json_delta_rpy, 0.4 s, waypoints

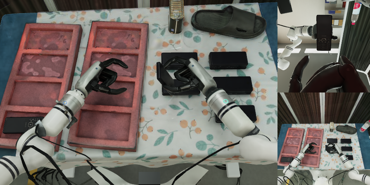R 398 -44 160, -1 98 18, 100 1 2, 54, tips -37 87 124, -51 132 138, -41 82 79, -53 83 61, -69 81 50. L 397 79 154, 0 -97 22, 100 0 0, 68, tips 36 84 124, 57 139 138, 53 77 89, 60 78 64, 75 77 52. Camera 1 -3 890, 43 5 -90, 2 -100 -4

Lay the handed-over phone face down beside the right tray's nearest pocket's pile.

{"right": {"position": {"x": -27.5, "y": -25.8, "z": -41.1}, "rotation": {"roll": -22.9, "pitch": 0.7, "yaw": -0.4}, "grip": 0.36}, "left": {"position": {"x": -32.0, "y": 117.3, "z": -19.7}, "rotation": {"roll": 22.7, "pitch": 0.1, "yaw": 0.7}, "grip": 0.73, "thumb": {"thumb_x": -0.1, "thumb_y": 0.2, "thumb_z": -0.2}, "index": {"index_x": 0.0, "index_y": -0.7, "index_z": 0.0}}}
